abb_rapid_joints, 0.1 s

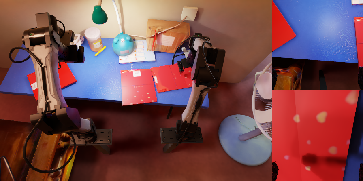R joints -12 119 87 -57 3 -21, 383 -325 40, 1 -6 -100, 14 -99 6, 93. L joints 12 78 98 -85 7 10, 274 271 309, 43 -2 -90, -1 -100 2, 94. Camera -197 2 884, 47 -1 -88, -2 -100 0
T_ROB_R: MoveAbsJ [-12.4,119.4,87.5,-56.7,3.0,-21.2], vmax, fine, tool0;
T_ROB_R: g_MoveTo 93.2;
T_ROB_L: MoveAbsJ [11.8,77.8,97.7,-84.8,6.6,10.4], vmax, fine, tool0;
T_ROB_L: g_MoveTo 94.0;

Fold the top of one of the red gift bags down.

T_ROB_R: MoveAbsJ [-15.4,121.8,88.8,-57.2,-2.4,-24.2], vmax, fine, tool0;
T_ROB_R: g_MoveTo 93.7;
